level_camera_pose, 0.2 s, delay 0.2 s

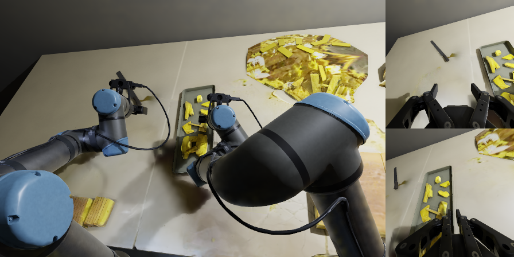R -119 877 671, -18 79 59, 96 27 -8, 18. L -432 746 682, -18 79 59, 96 27 -8, 87. Camera 937, -19 79 58, 97 23 0
R470719418482579559596527492018 L392686420482579559596527492087

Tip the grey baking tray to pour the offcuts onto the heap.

R469724417482579559596527492018 L392686420482579559596527492088
